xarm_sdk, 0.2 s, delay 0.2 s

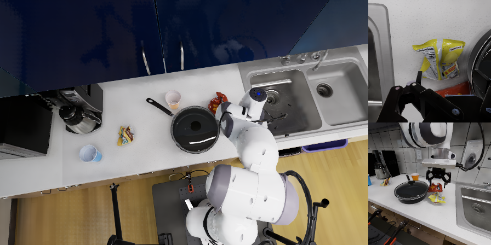R 428 -227 136, 0 1 -100, -6 100 1, 87. Camera 133 115 1221, 30 -6 -95, -18 -98 0
arm.set_servo_cartesian([428.4, -227.1, 135.9, 179.7, -0.1, -176.6])
arm.set_gripper_position(850)

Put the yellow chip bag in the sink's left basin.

arm.set_servo_cartesian([428.0, -226.3, 123.7, 179.7, 0.0, -176.5])
arm.set_gripper_position(779)
